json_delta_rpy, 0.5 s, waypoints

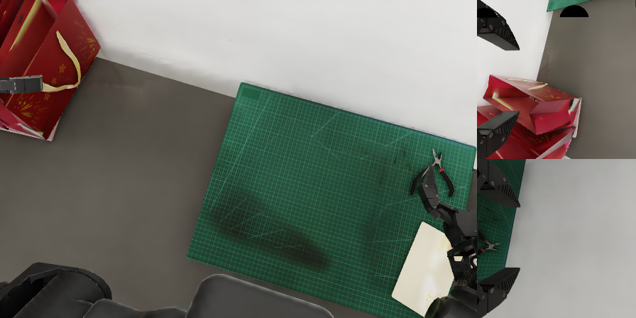R 476 -341 127, 92 27 -30, 27 -96 -3, 108. L 346 536 240, 48 -6 -88, -17 97 -16, 108. Camera 154 35 1016, 21 7 -98, 30 -95 0

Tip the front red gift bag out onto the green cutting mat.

{"left": {"position": {"x": 0.9, "y": 29.7, "z": -1.2}, "rotation": {"roll": 7.9, "pitch": 2.3, "yaw": -13.6}}}
